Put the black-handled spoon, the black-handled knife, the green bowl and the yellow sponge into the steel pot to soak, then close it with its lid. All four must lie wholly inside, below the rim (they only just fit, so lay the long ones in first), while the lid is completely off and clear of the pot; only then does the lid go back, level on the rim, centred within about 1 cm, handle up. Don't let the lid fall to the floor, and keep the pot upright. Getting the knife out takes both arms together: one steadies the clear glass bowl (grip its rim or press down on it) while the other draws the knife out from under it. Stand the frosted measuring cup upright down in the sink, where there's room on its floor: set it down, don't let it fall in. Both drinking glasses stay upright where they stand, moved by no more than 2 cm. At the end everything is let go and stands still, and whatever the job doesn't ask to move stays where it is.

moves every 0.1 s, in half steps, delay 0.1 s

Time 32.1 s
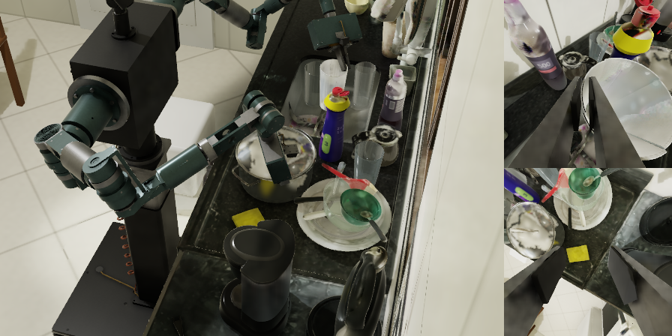C545 R523810551523595521522516404046e440764487 L578831685528564428409494459007e510843777 E500552

R513506523498494501500 L516522504500490500500
R513504523498494501500 L516522504500490500500
R514504525498494501500 L516522504500492500500
R513504523498494501500 L514522504500492500500
R513508521498496501492 L514522504500490500500
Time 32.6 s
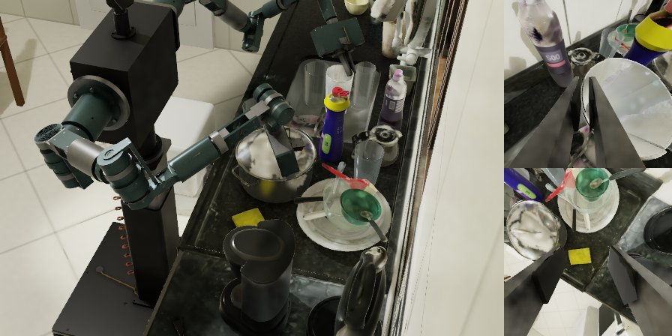C545 R527812558521596520527514405046e446764493 L583837686535564432414494450007e507847777 E500552

R513512521498498501492 L514524504500490500500
R513514521499496502500 L514524504501492502500
R513514521497496503500 L513524502501492502500
R513514521 L513524502500492500500
R513514523498498501500 L513524502500492500500
